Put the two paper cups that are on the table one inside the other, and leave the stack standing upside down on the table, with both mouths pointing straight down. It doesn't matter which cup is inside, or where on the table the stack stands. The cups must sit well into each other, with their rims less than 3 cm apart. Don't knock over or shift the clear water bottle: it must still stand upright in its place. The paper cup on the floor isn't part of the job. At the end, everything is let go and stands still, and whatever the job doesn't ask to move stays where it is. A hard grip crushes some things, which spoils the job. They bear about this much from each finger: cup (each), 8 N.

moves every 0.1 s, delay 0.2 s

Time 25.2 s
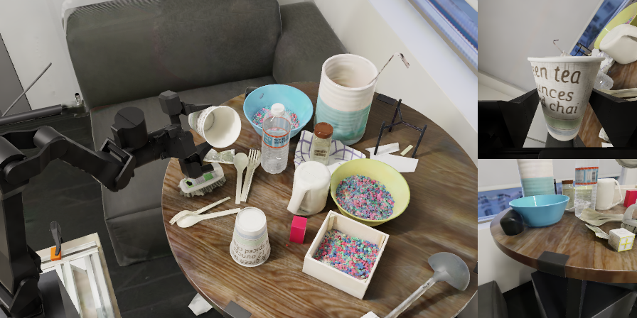C549 R492700445588502548514594470071

R521500450552507527500
R521500451552507526500
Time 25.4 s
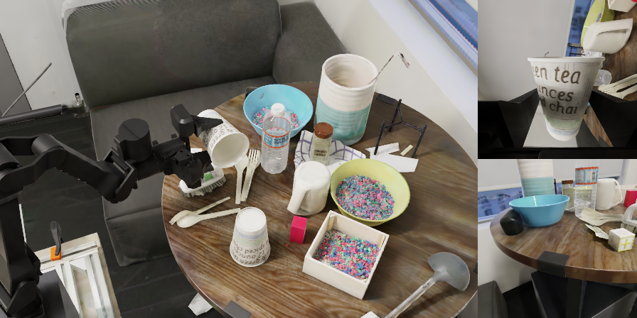C549 R495700438590503544499600496071

R521501451553508525500
R521499452553508523500
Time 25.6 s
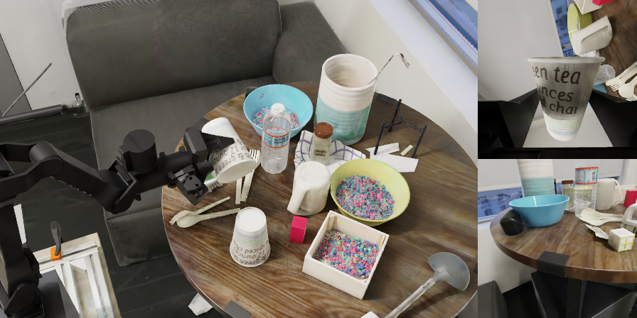C549 R500700425592504539478589541071

R519500455551508521500
R518500457548508519500
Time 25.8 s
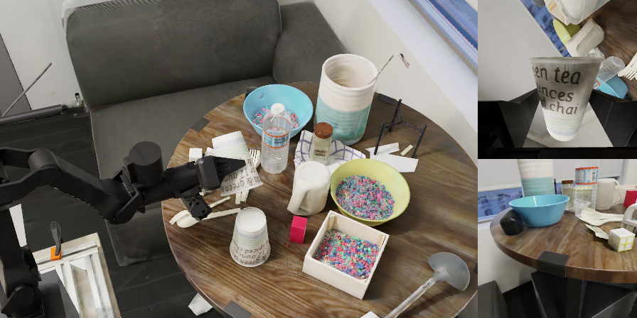C549 R504699418593505536471570565071

R514501467537506514500
R510500475528504510500
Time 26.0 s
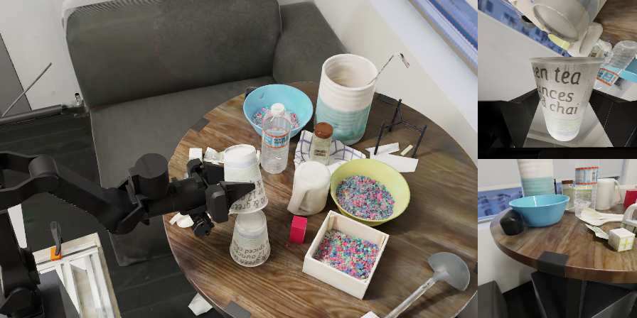C549 R508699408595507532468539587071

R505499487516502505500
R503499494508501503500
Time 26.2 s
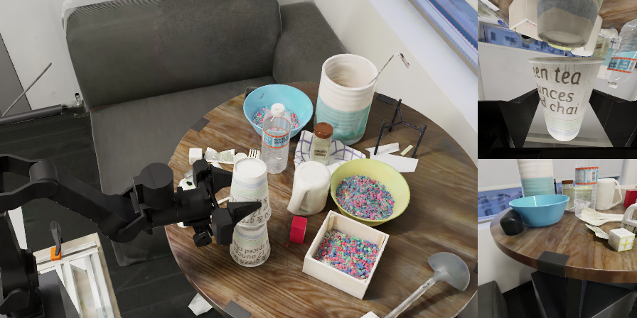C549 R510700402595507529470513595071

hold
hold
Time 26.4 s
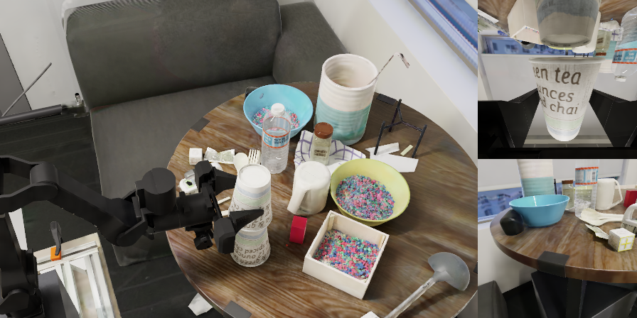C549 R511700400595508529471502596071

hold
hold
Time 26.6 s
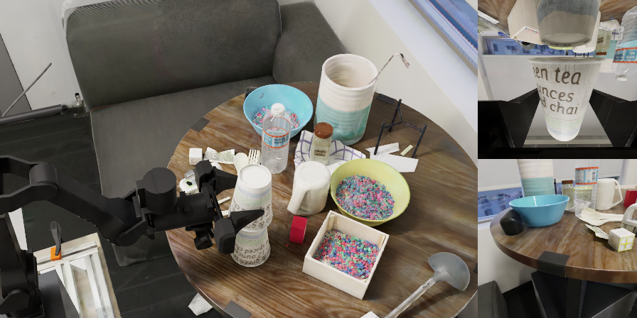C549 R511700399595508529471502596071

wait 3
R500503501
R500506501
R500516500
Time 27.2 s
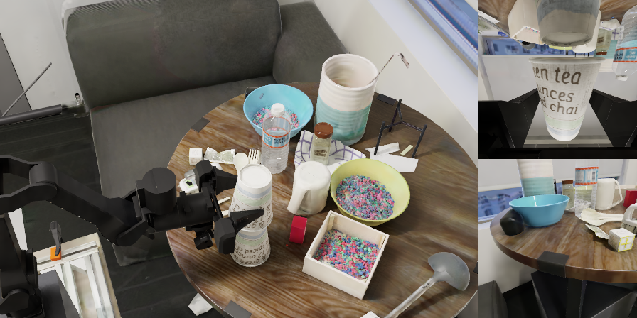C549 R511699399596508528471502596071

R501525500
R500531500
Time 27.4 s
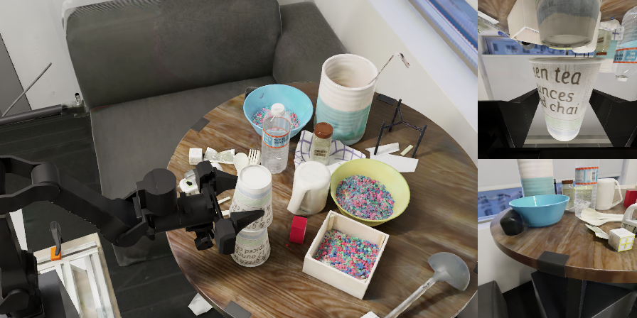C549 R511701399596508529471502596071

R500531500
R499533500
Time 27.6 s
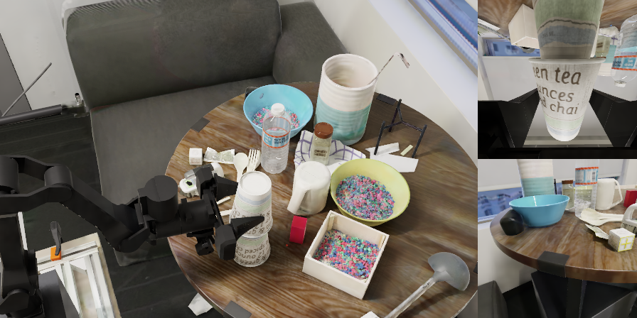C549 R511706399596508529471502596071

R499532500
R500531500
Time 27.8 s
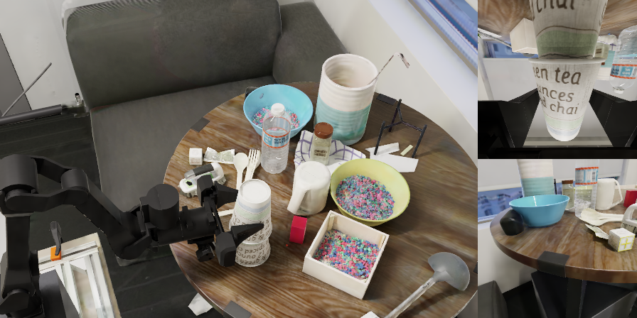C549 R511714399596508529471502596071

R500529500
R500520500
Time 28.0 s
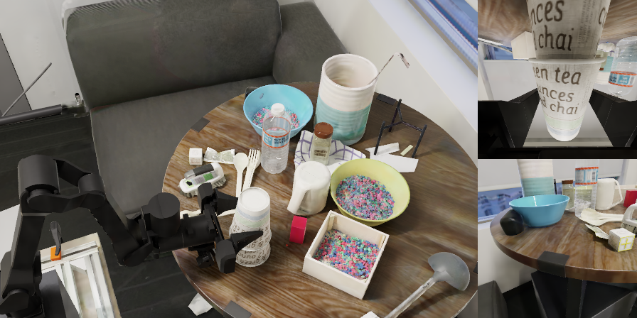C549 R511719399596508529471502596071

R500511499
R500504500
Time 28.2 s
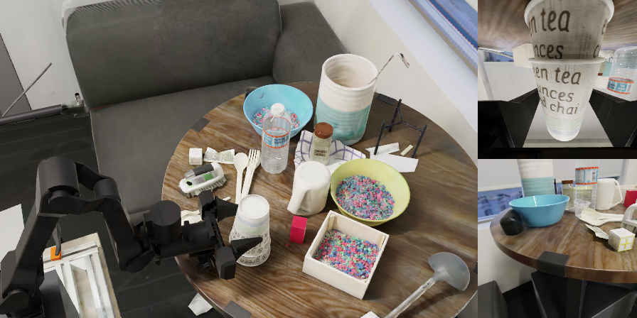C549 R511724399595508529471502596071

hold
hold
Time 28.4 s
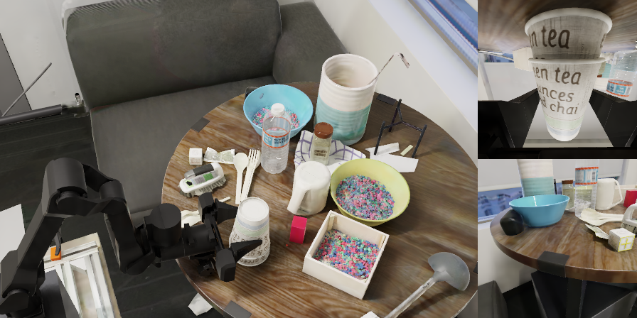C549 R511726399595508529471502596071

hold
R500501500500500500515
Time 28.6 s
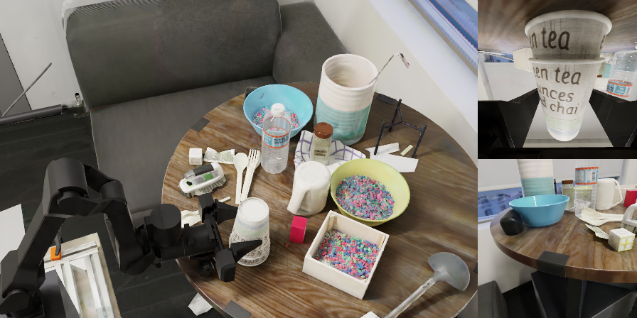C549 R511726399595508529471502596071

R500501500500500500515
R500501500500500500508
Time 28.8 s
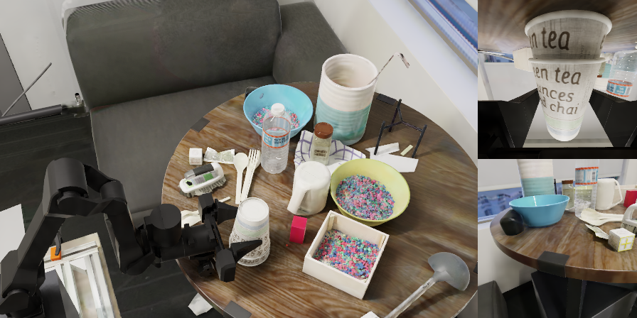C549 R511726399595508529471502596074

hold
hold
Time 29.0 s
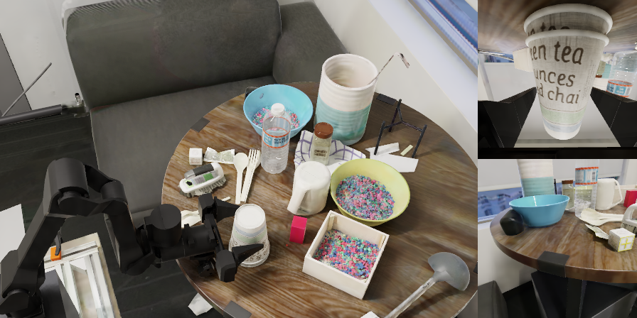C549 R511726399595508529471502596085

hold
hold
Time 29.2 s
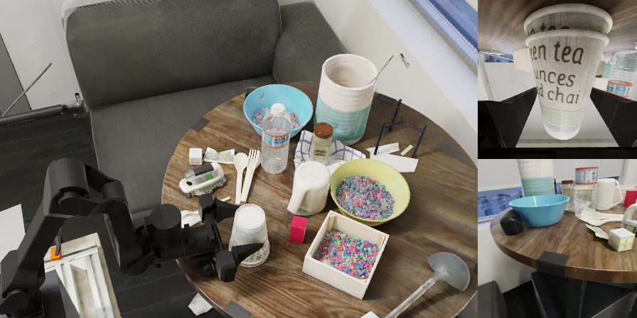C549 R511726399595508529471502596085

R495495498
R490489497
R479481493
R471473491
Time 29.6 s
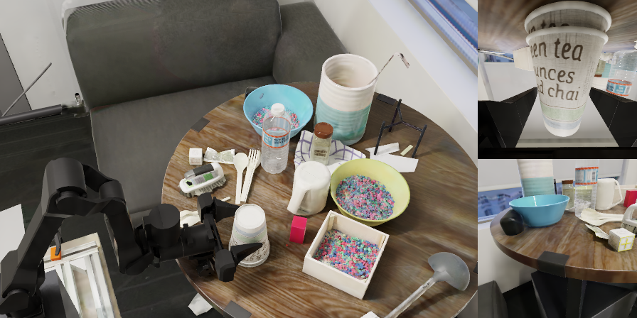C549 R510725399596508529471502596085

R468470490
R468469490
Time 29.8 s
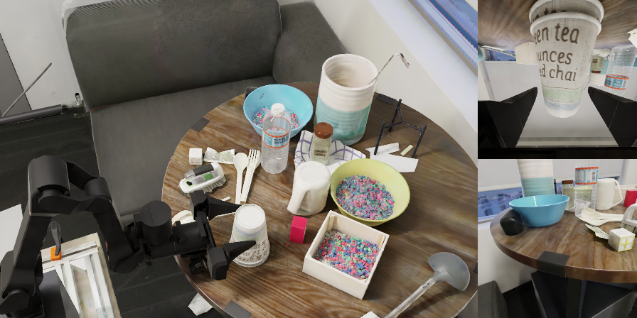C549 R504718397596507529471502596085

R475477492
R483485494
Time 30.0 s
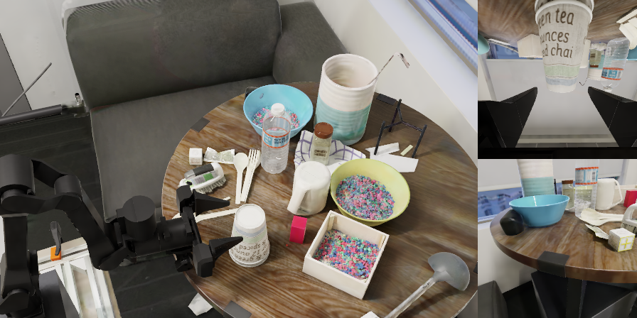C549 R499713396596507529471502596085

R492493497
R497499499
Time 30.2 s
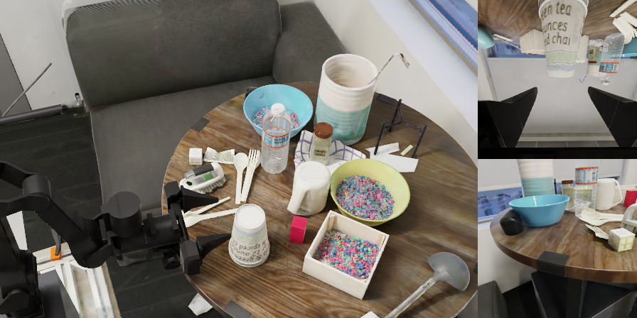C549 R495709395595507529471502596085

hold
hold
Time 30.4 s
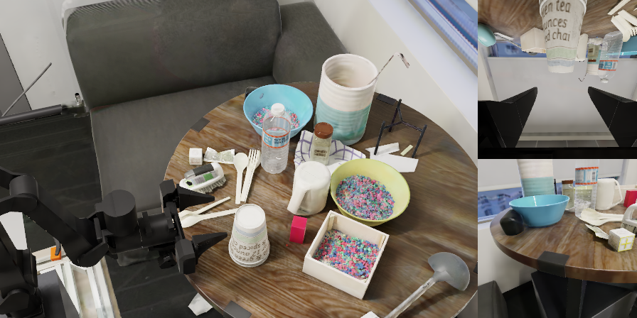C549 R493708394595508529471502596085

hold
hold
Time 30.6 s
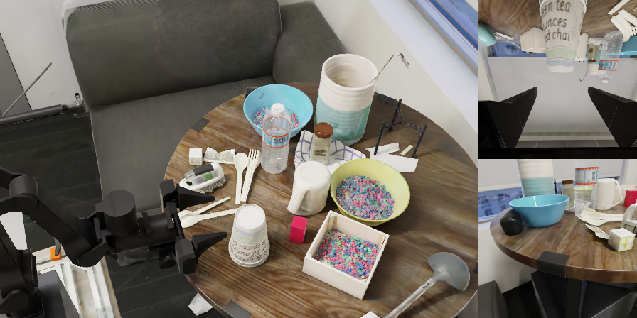C549 R493708394595507529471502596085

hold
hold
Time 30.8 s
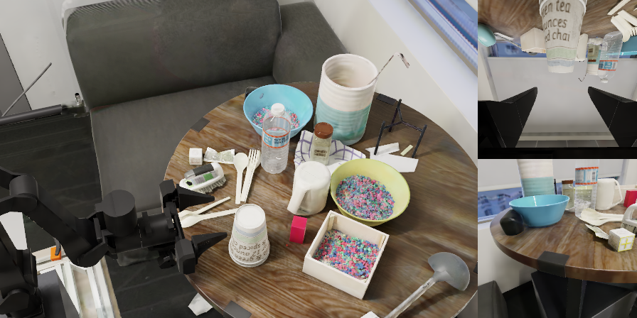C549 R493708394595508529471502596085

hold
hold
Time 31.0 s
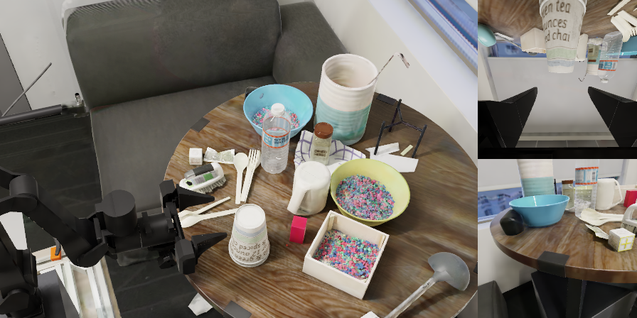C549 R493708394596508529471502596085

hold
hold
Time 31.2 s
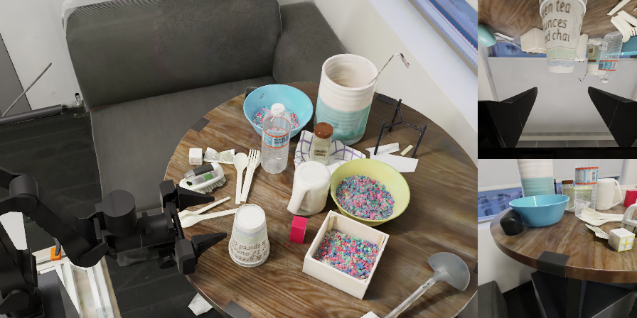C549 R493708394596508529471502596085

hold
hold
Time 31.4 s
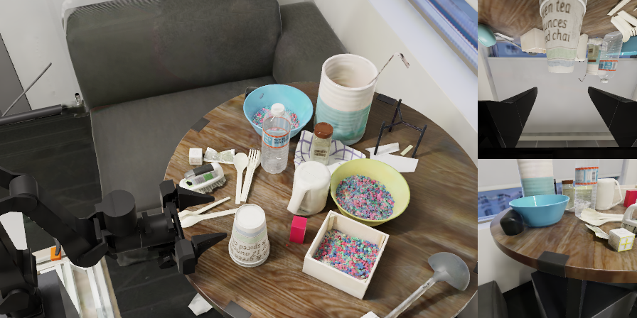C549 R493708394596508529471502596085

hold
hold
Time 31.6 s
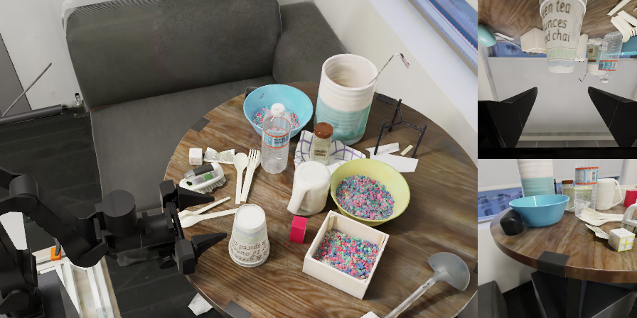C549 R493708394596508529471502596085

done
